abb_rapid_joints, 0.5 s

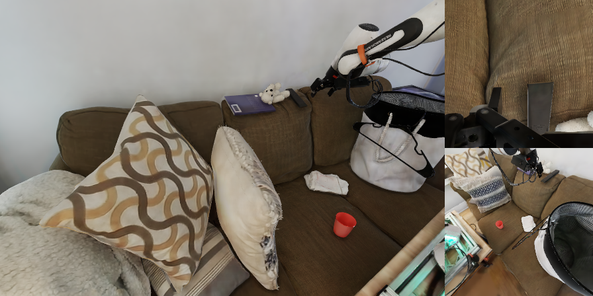R joints -32 30 14 -104 -17 157 10, 717 -242 469, 40 -14 -90, 29 96 -2, 88. Camera 70 722 855, 69 -46 -56, -52 -85 6
MoveAbsJ [-32.0,29.7,14.1,-103.7,-17.0,157.2,9.5], vmax, fine, tool0;
g_MoveTo 87.6;

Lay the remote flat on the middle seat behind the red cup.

MoveAbsJ [-30.0,37.5,12.9,-92.5,-19.6,159.6,7.3], vmax, fine, tool0;
g_MoveTo 87.5;
